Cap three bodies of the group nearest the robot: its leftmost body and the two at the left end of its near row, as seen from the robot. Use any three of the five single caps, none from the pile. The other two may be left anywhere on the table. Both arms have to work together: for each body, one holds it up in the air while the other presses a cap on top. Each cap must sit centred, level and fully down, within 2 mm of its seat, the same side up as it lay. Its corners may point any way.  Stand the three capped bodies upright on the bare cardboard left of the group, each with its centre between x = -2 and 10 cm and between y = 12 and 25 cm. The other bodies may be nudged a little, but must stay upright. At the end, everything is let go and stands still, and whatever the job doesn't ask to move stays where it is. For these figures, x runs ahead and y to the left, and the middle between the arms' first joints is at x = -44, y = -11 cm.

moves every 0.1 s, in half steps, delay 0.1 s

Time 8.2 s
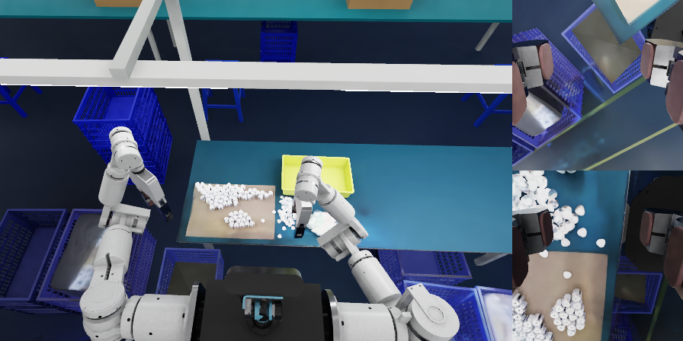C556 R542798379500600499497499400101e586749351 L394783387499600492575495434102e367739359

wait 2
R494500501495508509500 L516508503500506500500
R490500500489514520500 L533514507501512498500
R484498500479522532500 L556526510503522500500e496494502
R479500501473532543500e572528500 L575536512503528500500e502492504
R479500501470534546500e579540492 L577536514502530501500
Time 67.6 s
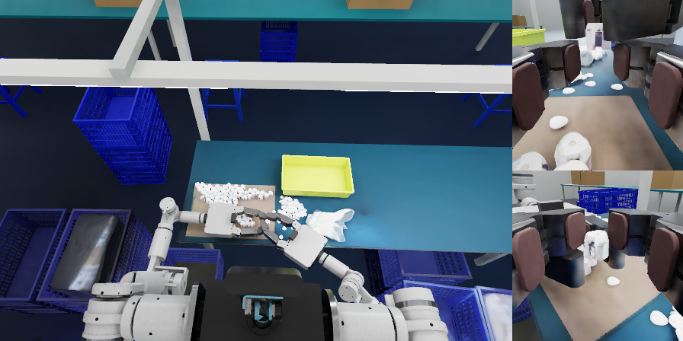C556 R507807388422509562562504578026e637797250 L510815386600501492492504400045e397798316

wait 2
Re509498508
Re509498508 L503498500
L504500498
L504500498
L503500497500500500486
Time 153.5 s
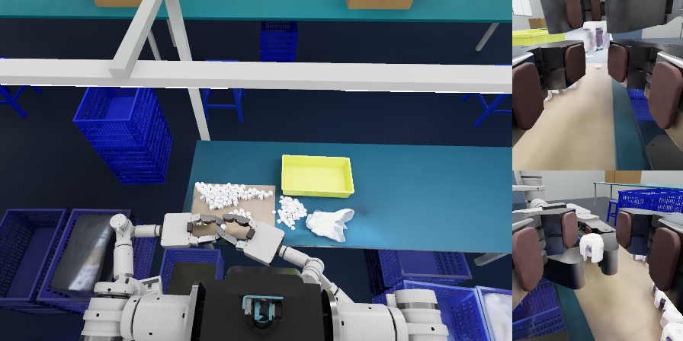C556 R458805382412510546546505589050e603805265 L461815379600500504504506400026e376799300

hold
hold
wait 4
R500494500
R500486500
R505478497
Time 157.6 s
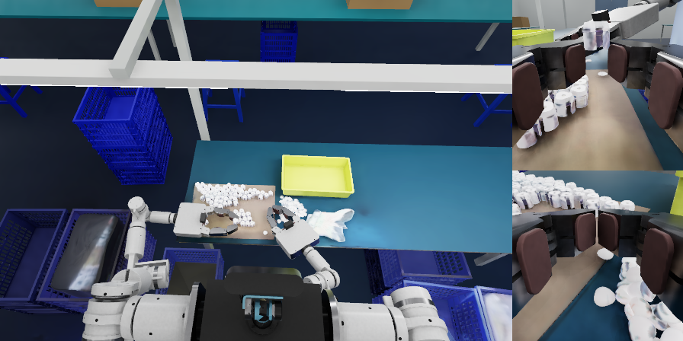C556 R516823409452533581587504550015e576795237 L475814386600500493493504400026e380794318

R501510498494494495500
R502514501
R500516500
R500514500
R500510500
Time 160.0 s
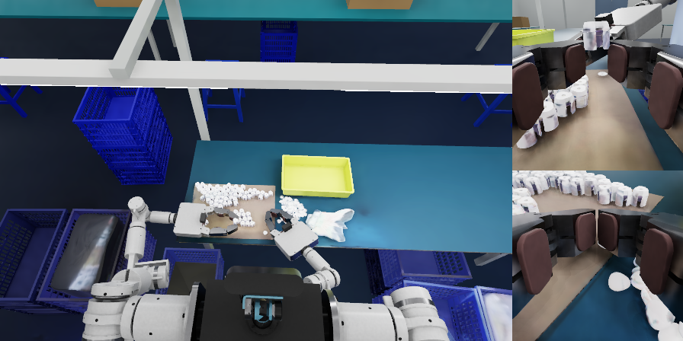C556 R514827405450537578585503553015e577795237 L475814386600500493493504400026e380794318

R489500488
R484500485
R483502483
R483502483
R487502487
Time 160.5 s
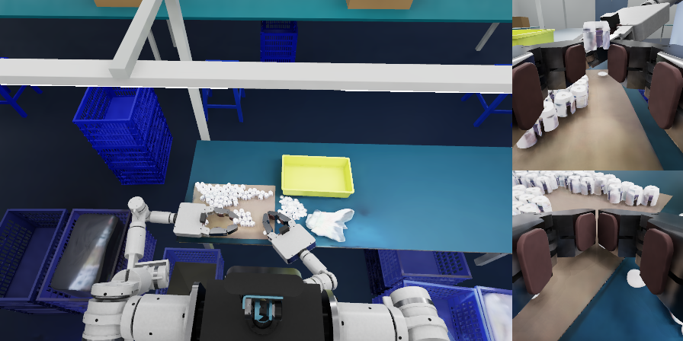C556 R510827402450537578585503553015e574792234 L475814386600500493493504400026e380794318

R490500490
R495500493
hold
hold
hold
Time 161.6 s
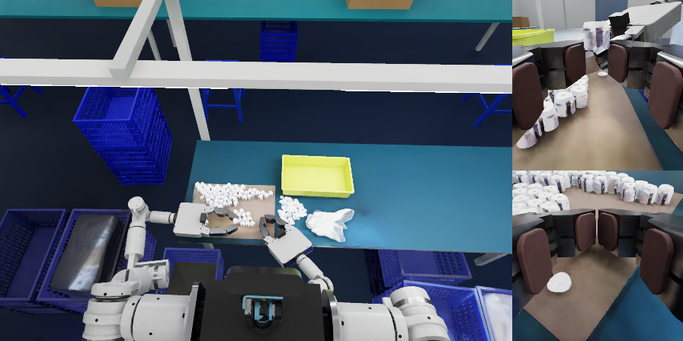C556 R506827397450537578585503553015e573790229 L475814386600500493493504400026e380794318

R484502482
R484502482
R489498488
R492494494
R498486499
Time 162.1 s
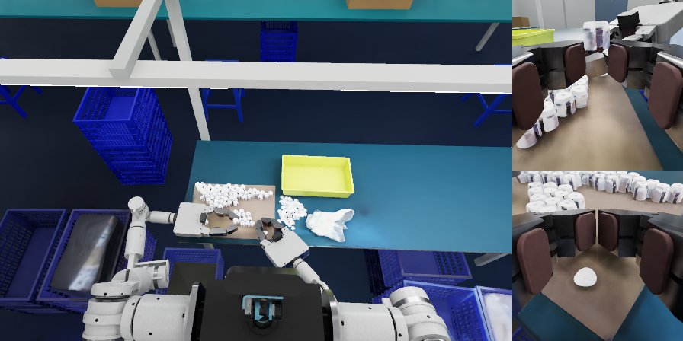C556 R502826394450537578585503553015e573787226 L475814386600500493493504400026e380794318

R500478500502500501500
R505476504512506507527
R508480506521510512527
R510492503523510513506
R513492506526512516500
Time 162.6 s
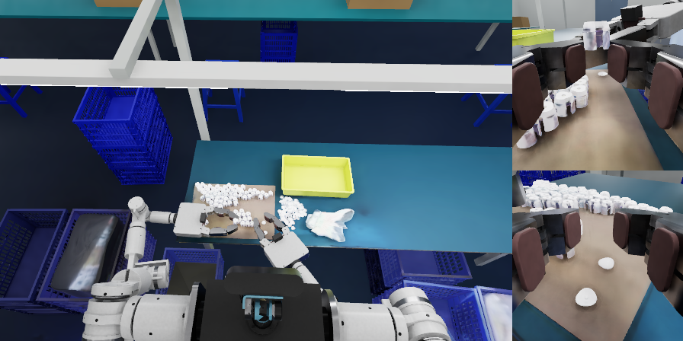C556 R503819395452524584587503549042e574786222 L475814386600500493493504400026e380794318

R512498504523510513500e523510501
R507502504521508512500
R505510504513506506500
R500522500
R500510500e522512508
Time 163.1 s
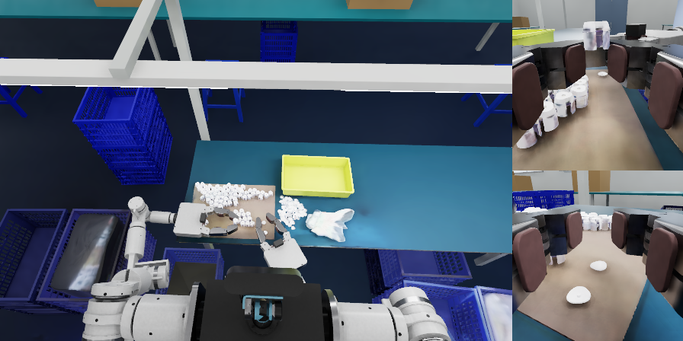C556 R505820395457505590590504542041e579788222 L475814386600500493493504400026e380794318

Re522512508
R498496499
hold
hold
hold
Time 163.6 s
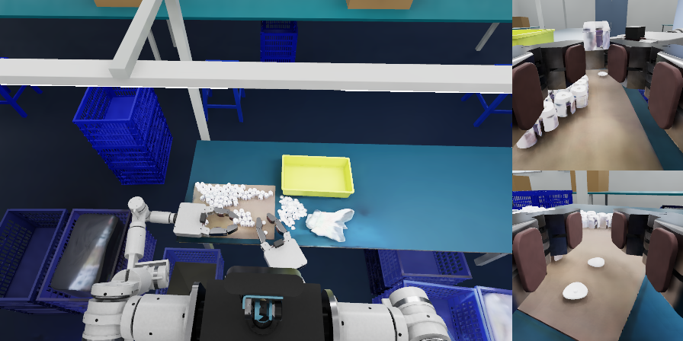C556 R506821396458505591591504542041e582789223 L475814386600500493493504400026e380794318

R500504500
R500510497
R501518496
R502524494502500501500
R501522496e522512511
R498518496
R498510499
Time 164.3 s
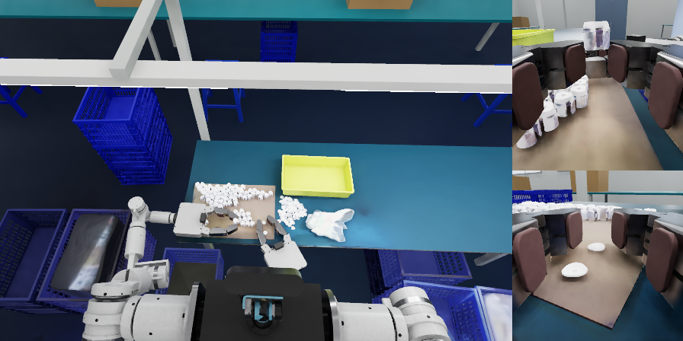C556 R506826395458504591591504542041e585791225 L475814386600500493493504400026e380794318

R500508500
R500508500
R500508500
R500506500e515508507
R500504500e515508507
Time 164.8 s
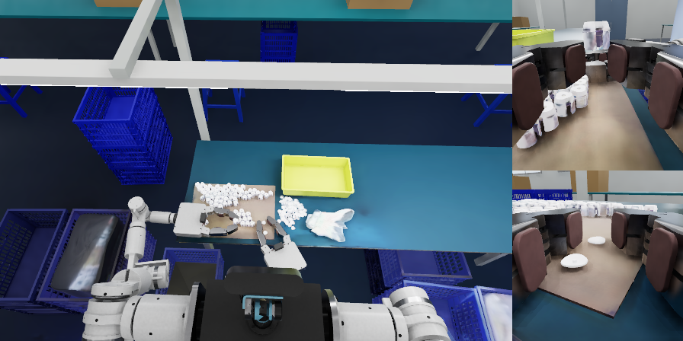C556 R506827395458503591591504542040e586792226 L475814386600500493493504400026e380794318

hold
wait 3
R502502501
R500504503
R499502502500500500483
R500500500500500500483
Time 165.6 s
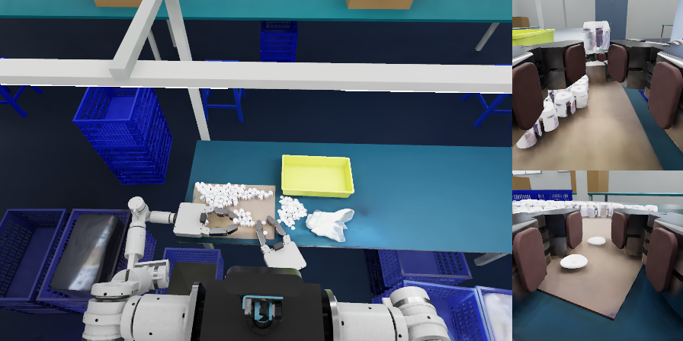C556 R506827395458503591591504542026e588793227 L475814386600500493493504400026e380794318

hold
hold
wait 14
R500502500
R498502499500500503500
R498502499
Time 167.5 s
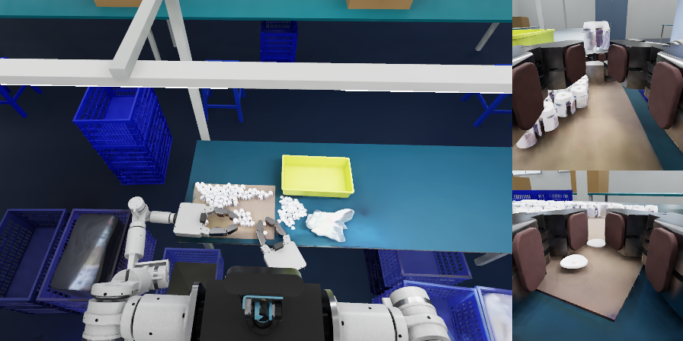C556 R506827395458503591591504542022e588793227 L475814386600500493493504400026e380794318

R500504500500500503500
R500504500503500503500e520510514
R498504499504500498500e518510512
hold
R500500500
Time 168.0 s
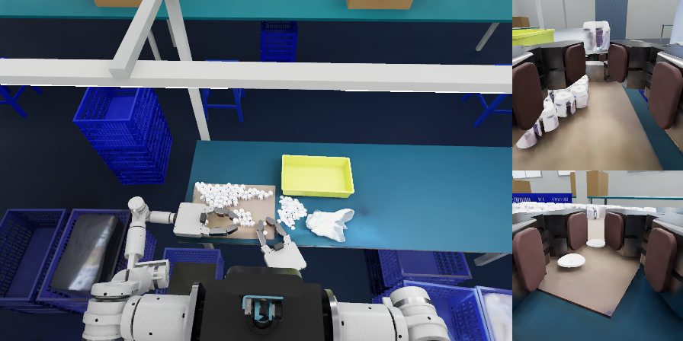C556 R506827395458501591591503542022e590794229 L475814386600500493493504400026e380794318

R500500500
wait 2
R497500500
R496500502500500503500
R499494502
R498492499
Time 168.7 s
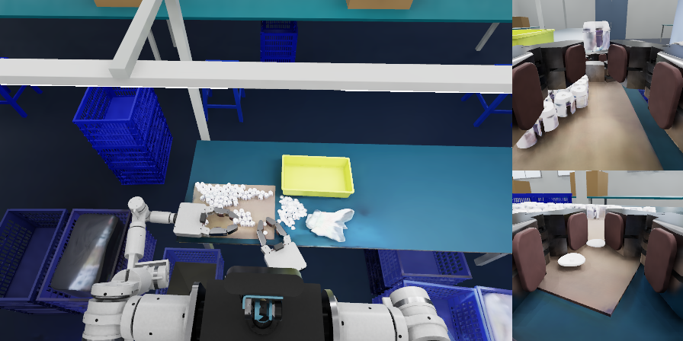C556 R506827395458501591591504542022e590794229 L475814386600500493493504400026e380794318

R498488499
R499486502
R500494500e509502502
Re510504503
hold
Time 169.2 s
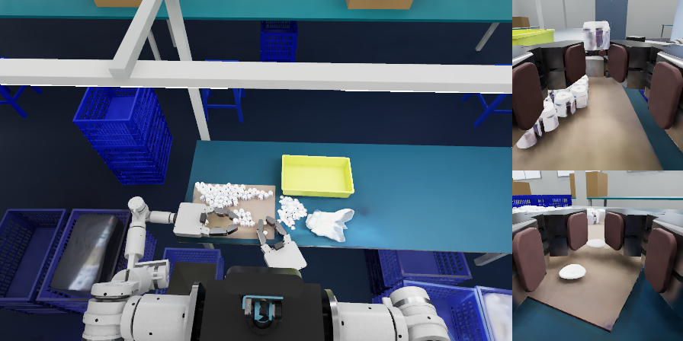C556 R506825395458501591591504542022e590794228 L475814386600500493493504400026e380794318

hold
hold
R496502505
R492506509497500497500
R492508509
R495508509496502499500
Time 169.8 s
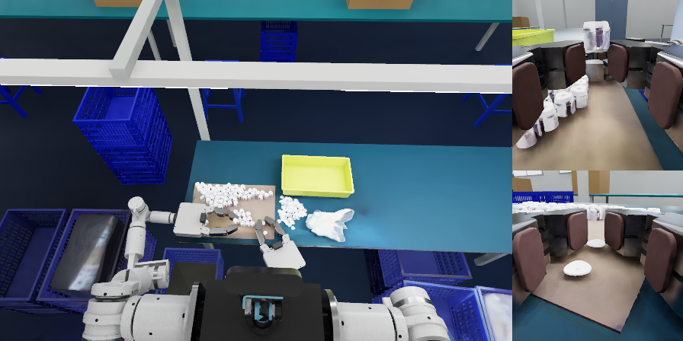C556 R505826396458502591591504542022e589794229 L475814386600500493493504400026e380794318

R498508506
R500506503e511508509
R500506500500500500520e520510511
R500502500500498500520
R500502500500500500505
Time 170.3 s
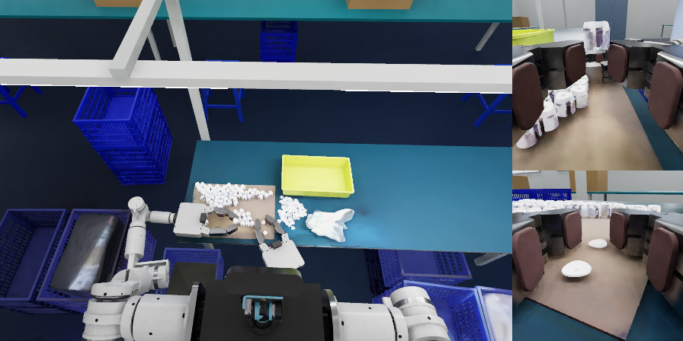C556 R504827397458504591591504541039e588794229 L475814386600500493493504400026e380794318

hold
R500500497
R502498494
R505498491
R505498491
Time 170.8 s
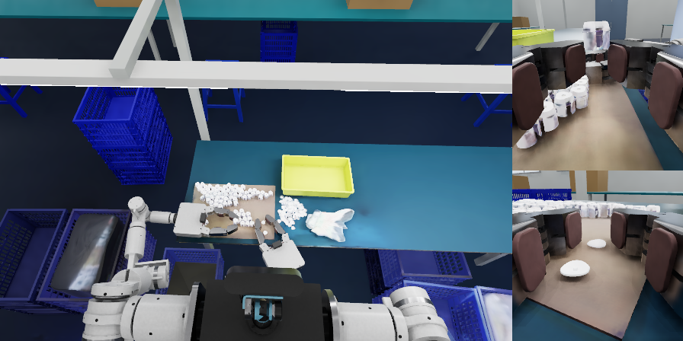C556 R505827396459504591591504541041e589794229 L475814386600500493493504400026e380794318

R504502493
R502502494
R501502496e516506505
R500502497e516506508
hold
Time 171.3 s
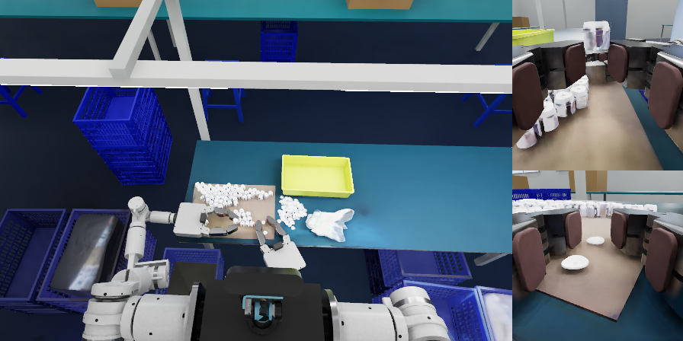C556 R506827395459504591591504541041e591794228 L475814386600500493493504400026e380794318

hold
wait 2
R500500500500500500484
R500502500500500500484
hold
hold
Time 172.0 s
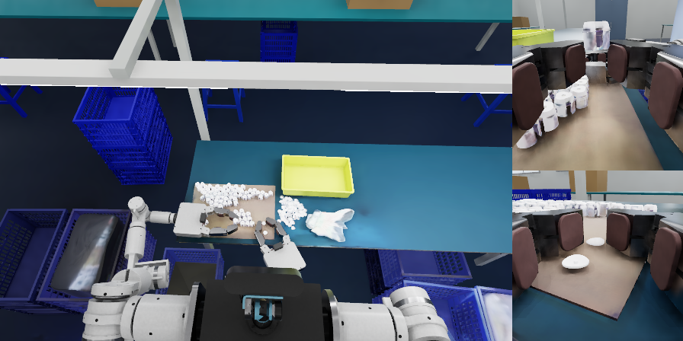C556 R506827395459503591591504541022e592795229 L475814386600500493493504400026e380794318

Re512506507
Re514506509
hold
hold
hold
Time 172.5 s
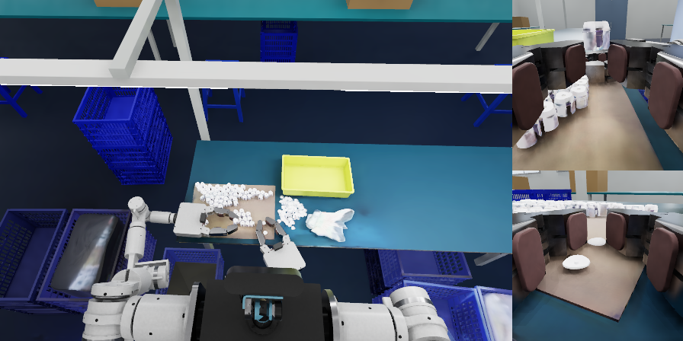C556 R506827395459503591591504541023e594795230 L475814386600500493493504400026e380794318

hold
hold
hold
hold
hold
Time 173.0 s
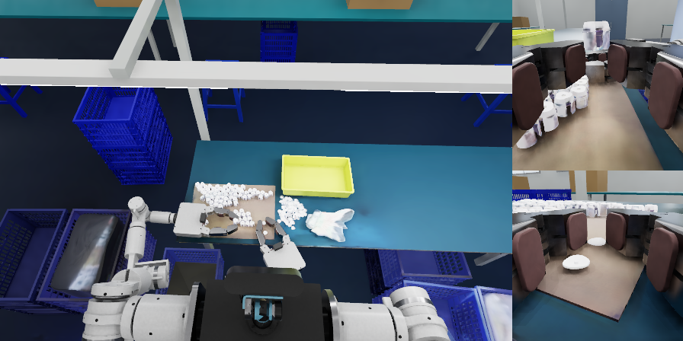C556 R506827395459503591591504541023e594796230 L475814386600500493493504400026e380794318

hold
R500500500502500501500
R500502500e521510515
R500504500500498503500
R500500500502498501500
R500500500504500498500
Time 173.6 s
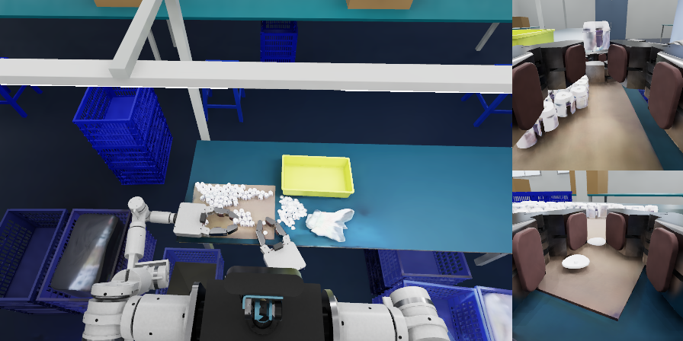C556 R506827395458502591591504542023e598797232 L475814386600500493493504400026e380794318

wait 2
R500498500
R500496500
R500490500
R502484501
R502484501
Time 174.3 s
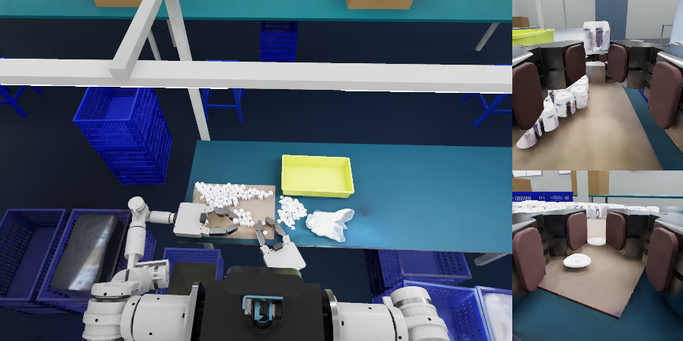C556 R505827395458502591591503542023e598797233 L475814386600500493493504400026e380794318

R502486501
R502492501e507502504
Re511504506
hold
hold
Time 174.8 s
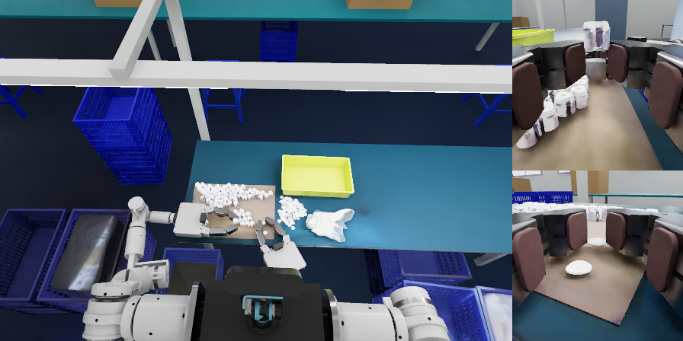C556 R505826394458502591591504542023e599797232 L475814386600500493493504400026e380794318

hold
R501498498502496501500
R501500496500494500500
R505500494500486500500
R506496489499480502500 L503500500
R509496489501476498500 L511502499
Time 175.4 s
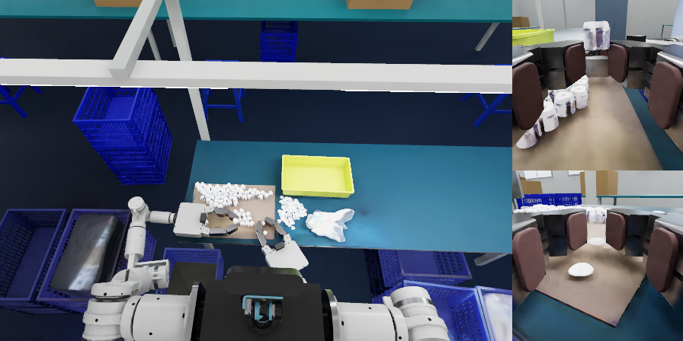C556 R505825393451502587587505549023e607798235 L475814386600500493493504400026e381794318

R510496488502474501500e619508563 L518502500
R509500486501474498500 L527502502
R509500486501474496500 L533500501
R510500488501474498500 L534500499
R510500488501474498500e624464620 L534502499
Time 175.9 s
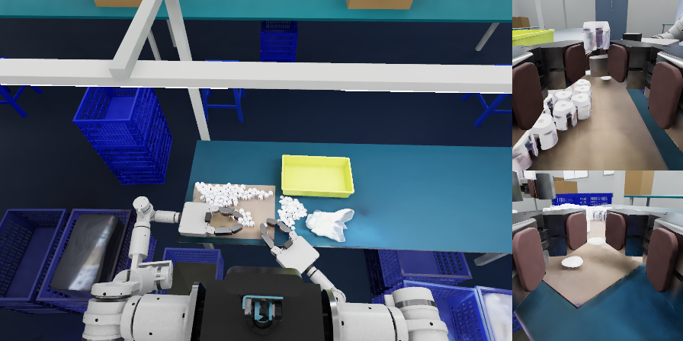C556 R507824390432501574573505568023e635797251 L482814387600500493493505400026e384795318

R509502489501478496500 L524500499
R509502492501482498500 L516500500
R507504495501490498500 L507502501
R507506501
hold
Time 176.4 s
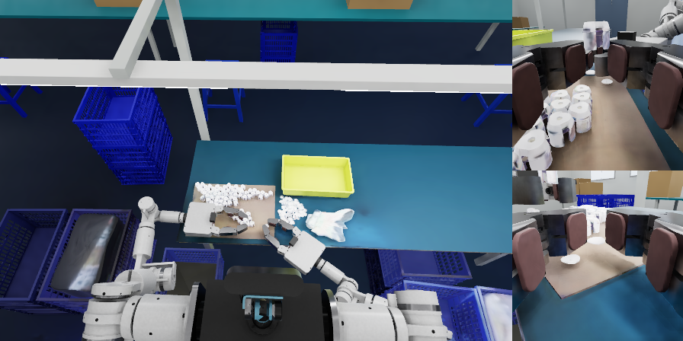C556 R509823389422501563563503578023e654790272 L486815387600500493493505400026e387795317

Re511492514
Re511492514
hold
hold
hold
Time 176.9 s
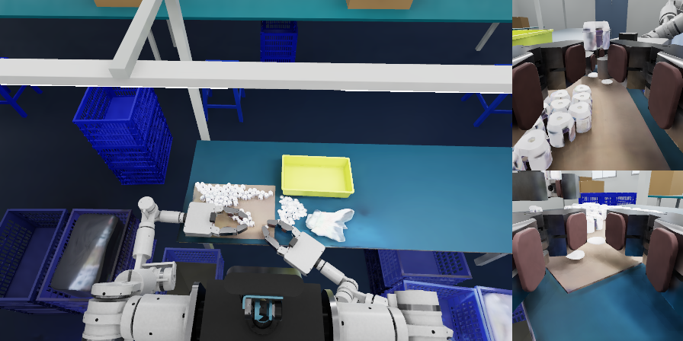C556 R508824388422502562562504578023e655790273 L486815387600500493493505400026e387795317

hold
hold
hold
hold
hold
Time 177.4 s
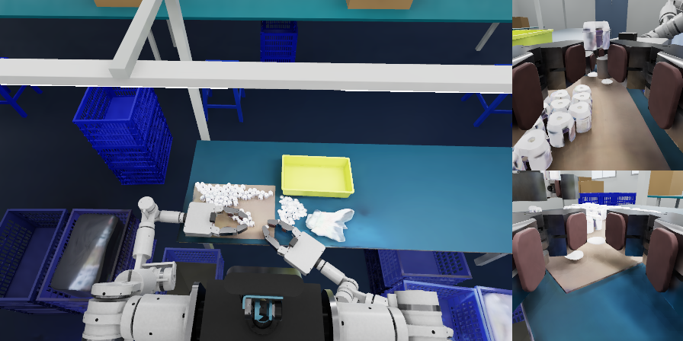C556 R509824388422502562562504578023e655790273 L486815387600500493493505400026e387795317

R500496500
R500492500
R500484500
R500474500e507496498
R500464500e506496489
R500456500
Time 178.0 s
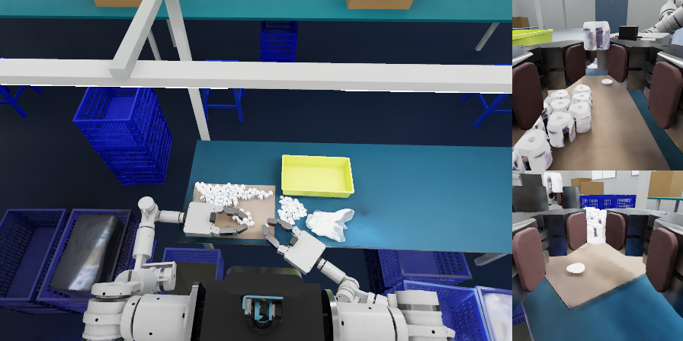C556 R508818388422502562562503578023e655790270 L486815387600500493493505400026e387796317

R503450503 L501500498
R502448501
R500448500 L513500500
R502448501 L526500500
R503454503 L544500500
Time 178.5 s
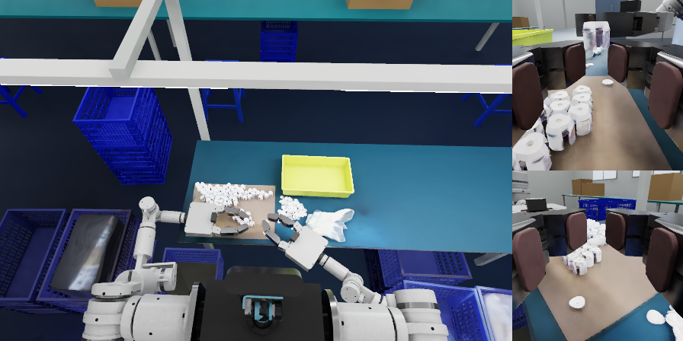C556 R508806388422502562562503578023e652791262 L488815387600500493493505400026e388796317

R502462501e473512473 L554500500
R502472504e486506489 L558500498
R498486499 L560500500
R500492500 L554498500
L548498498
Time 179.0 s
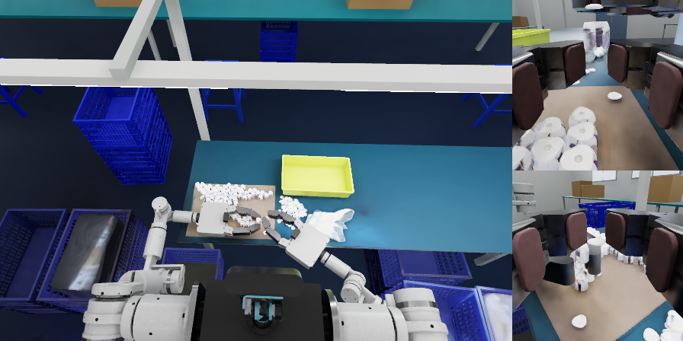C556 R509799388422502562562504578023e646794255 L504815387600500493493505400026e396797317

L535494498
L525492497
L517494498
L510496498
L504498498
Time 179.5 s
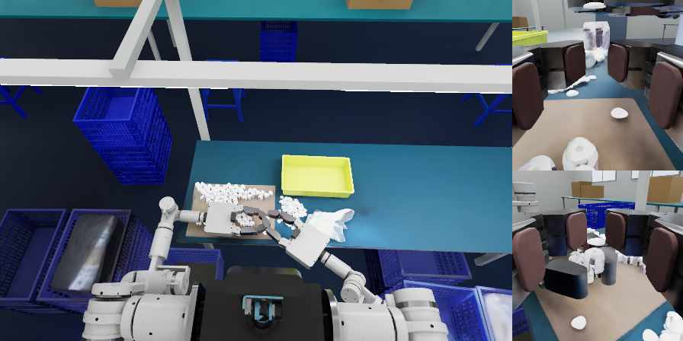C556 R509799388422502562562504578023e646794255 L510814387600500493493505400026e400797316

hold
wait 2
Re506498508 L502498501
Re506498508 L502496501
L503496500
L504496501
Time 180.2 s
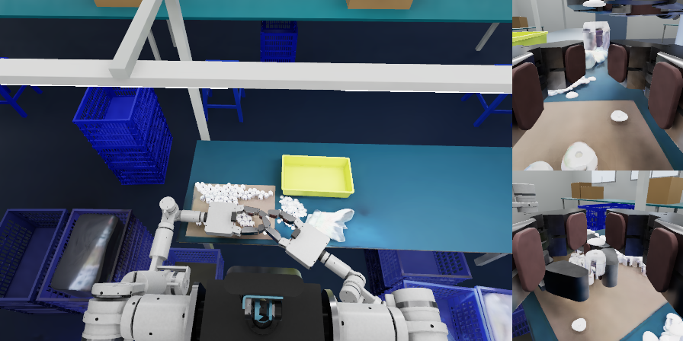C556 R509798388422501562562504578023e646794255 L510814387600500493493504400026e400797316

hold
hold
Le487500503
Le487500503
hold
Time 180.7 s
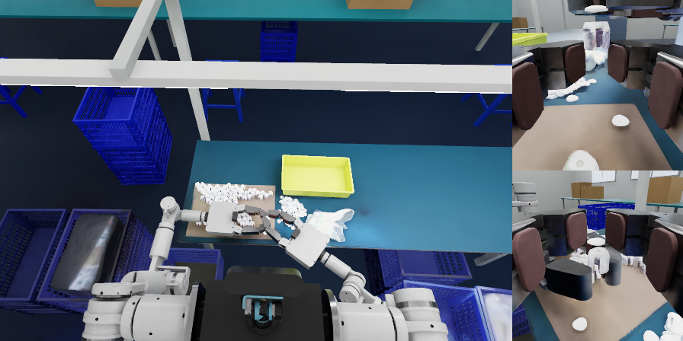C556 R509798388422501562562504578023e646794255 L511813387600500493493504400026e399797316

hold
hold
hold
Re506498508
Re506498508 L498498499
L497498497
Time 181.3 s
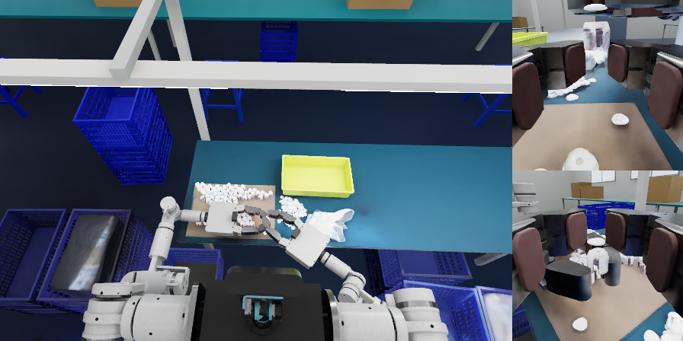C556 R509798388422501562562505578023e647794255 L511813387600500493493504400026e399797316

L497498497
hold
hold
hold
hold
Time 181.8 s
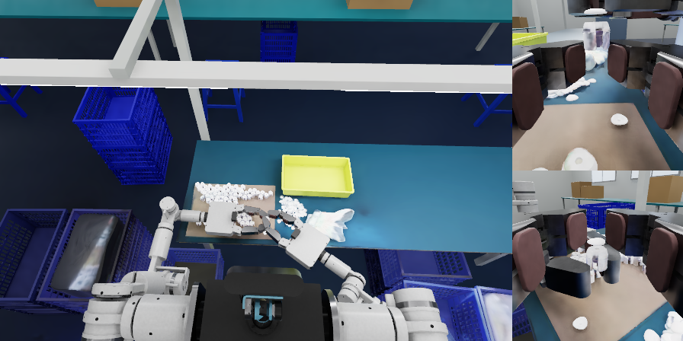C556 R509799388422502562562504578023e647794255 L511813387600500493493505400026e399798316

hold
hold
L499498502
L500496500
R500502500 L500492500
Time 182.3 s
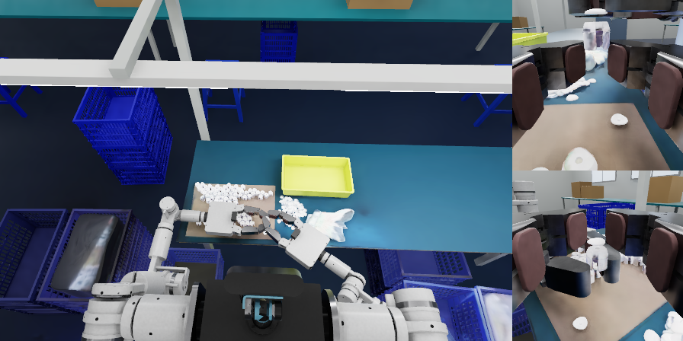C556 R509799388422501562562504578023e647794255 L511813387600500493493504400026e399798316

R500504500 L499490502
R500506500 L500492500
R500506500 L500494500
R500506500 L500496500
hold
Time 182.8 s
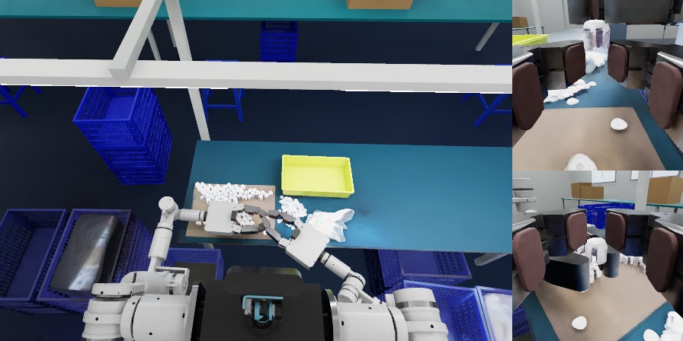C556 R509799388422501562562504578023e647793256 L511811387600500493493504400026e399798315

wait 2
R500502500
R500506500
R500510500e510496510
R500510500
R500512500
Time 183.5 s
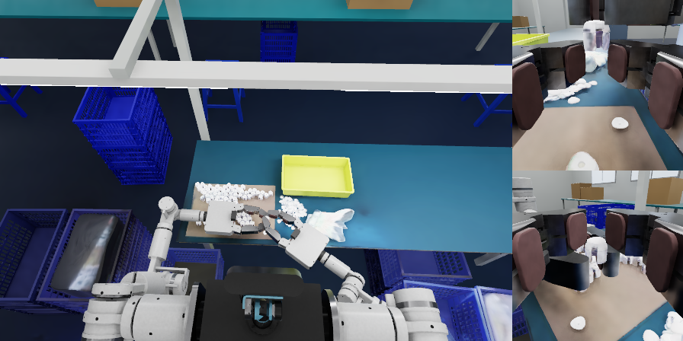C556 R508800389422500562562504578023e648793257 L510811387600501493493504400026e398798315

R500512500e511496514
R500512500e514494514
R500510500e514494514
R502506501e511496512
R502500501
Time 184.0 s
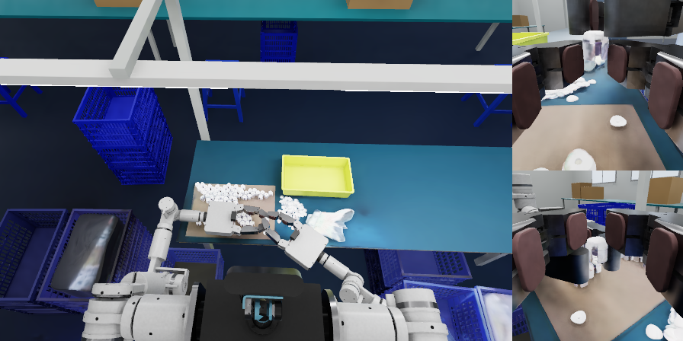C556 R508802388422501562562503578023e649793258 L510812387600501493493503400026e398798315

hold
hold
hold
R500498500e506496508
R500496500e506498505
R500494500500498500529e503498503
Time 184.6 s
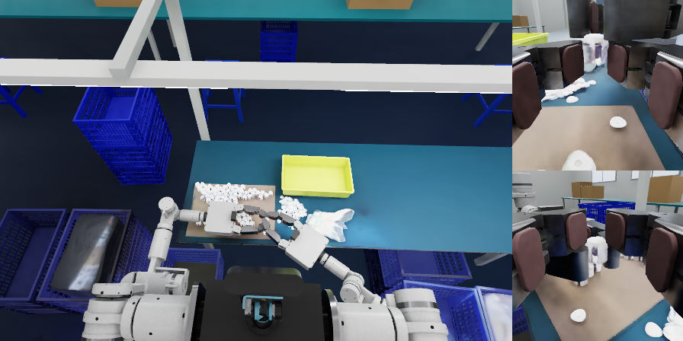C556 R508803388422501562562504578023e649793258 L510812387600501493493504400026e398798315

R500492500500498500529e500500500
R500488500500500500507
R500486500
R500478500
R500472500
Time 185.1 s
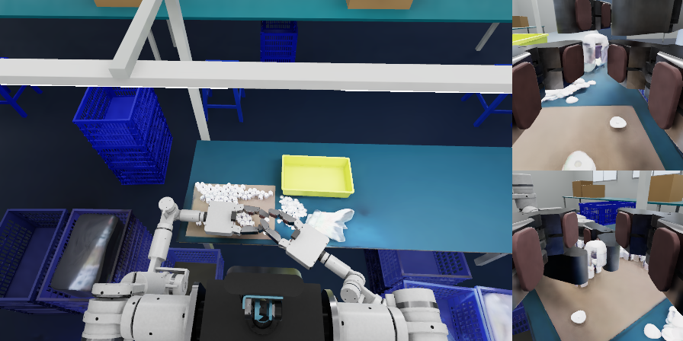C556 R509801388421502562562504579050e649793257 L510811387600501493493504400026e398798315

R506472499500500500540 L487502503
R511474499498500499540 L475502503e477500499
R514480496497500497523e523486501 L435504507499498504500e454500493
R515486491498500496512 L398510507499496507500
R515492491504500501500 L383512510499494507500
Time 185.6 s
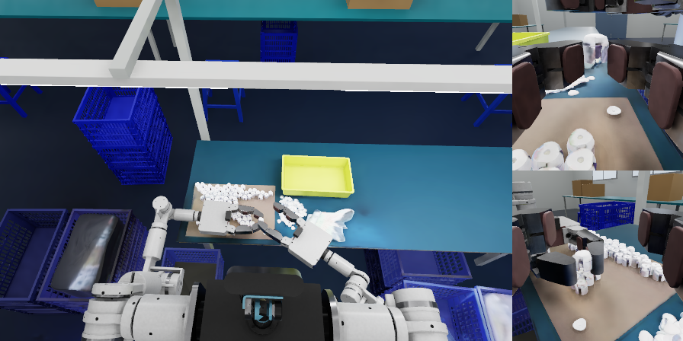C556 R511795388421503562562505579100e649792255 L501811387600502493493504400026e393798315

R508496496 L431508508499496504500
L482504503
hold
hold
R508494496502498501500 L422504506502496504500
R508494496 L421504505502496504500
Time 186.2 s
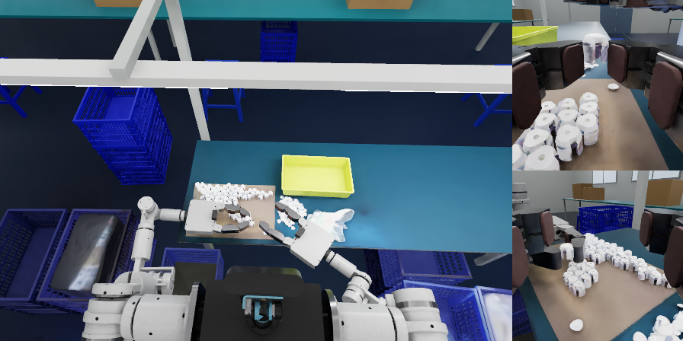C556 R513793387421501562561503579101e652791255 L486812389600505496496503400026e384797314

L472506506
hold
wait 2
L477502502500500503500
L453502503
L417504507499496504500
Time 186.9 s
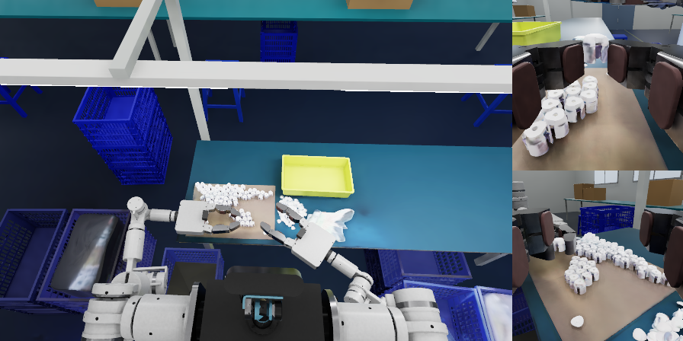C556 R513794386421501561561503579101e654789256 L476813389600507497497504400026e377795313

L390508511499494507500
L381510513501494508500
L381508513501494506500
L382508512501494506500
L379506512499494507500
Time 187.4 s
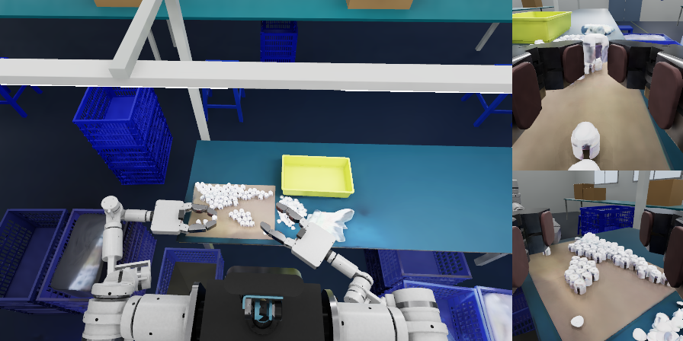C556 R513794386421501561561503579101e654789256 L447815391599512502501503400026e363789315

L395512512499496507500
L411518510
L438520506
L459524506e487470528
L482514503e497488513
